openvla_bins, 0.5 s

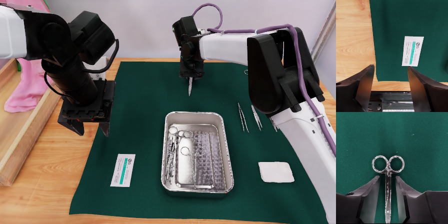R 84 -133 804, 10 -3 99, 99 7 -10, 27. L -166 39 500, 2 47 89, 100 1 -3, 56. Camera 494, -1 -71 -70

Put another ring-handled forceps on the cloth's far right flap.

124 118 72 127 125 136 81 128 128 128 128 128 128 165
